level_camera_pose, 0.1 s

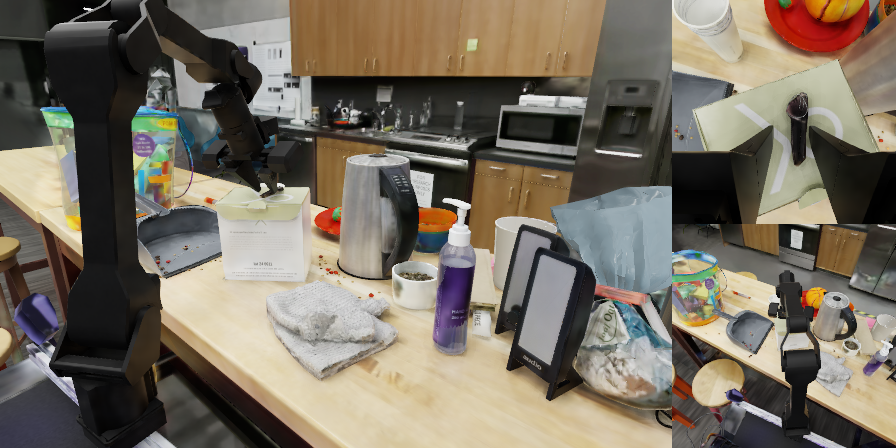R -136 192 772, 23 89 39, 90 -4 -44, 33. Camera 362, 0 33 95, 100 1 0
R466548443523589539590496456033

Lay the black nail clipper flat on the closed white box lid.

R466546443522590538591496458033
